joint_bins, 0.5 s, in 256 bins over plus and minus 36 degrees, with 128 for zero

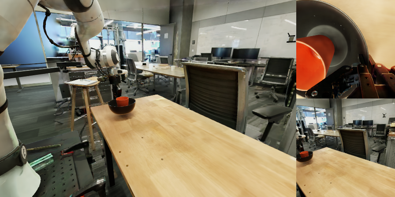R joints 29 37 18 -100 -25 125 60, 463 422 76, 2 -22 -98, -2 98 -22, 5. Camera 186 -418 395, 49 80 -33, 85 -52 0

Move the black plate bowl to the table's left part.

129 128 127 128 129 128 128 0
